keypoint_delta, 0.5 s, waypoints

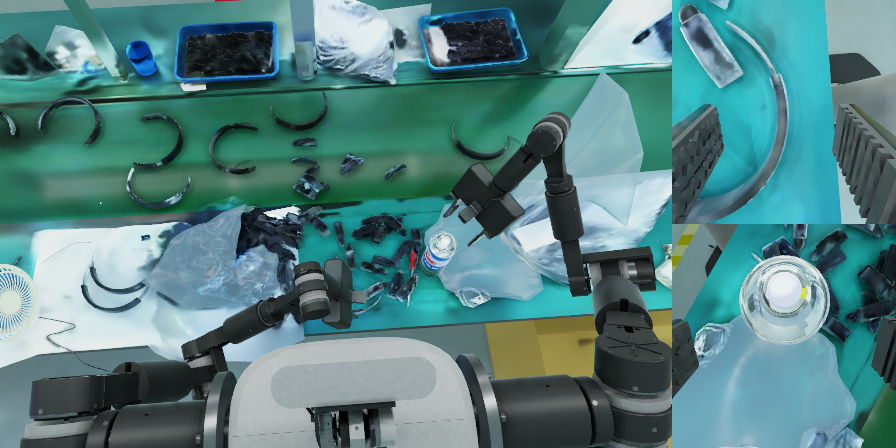R 288 1030 422, -35 90 -24, -56 0 83, 80. L 37 1169 270, 34 94 -2, -3 -1 -100, 51. Camera 1251, 0 92 38, 100 0 0

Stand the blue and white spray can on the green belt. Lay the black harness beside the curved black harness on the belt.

R487539491499501502500500502 L503534496501501518500500484
